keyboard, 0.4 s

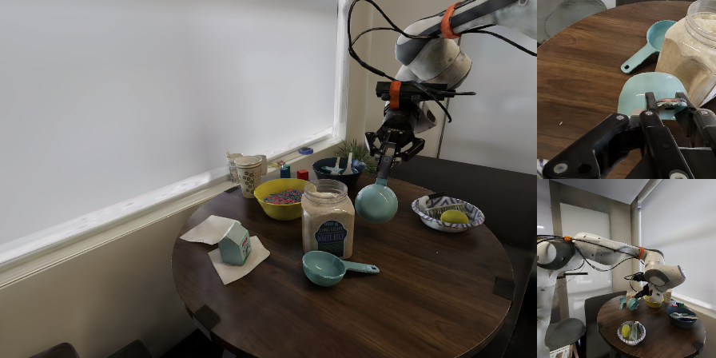R 250 232 581, -46 57 -68, -85 -7 52, 23. Camera 393, -3 38 92, 100 8 0

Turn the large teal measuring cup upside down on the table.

> d4 f13 w5 k3 j1 x23
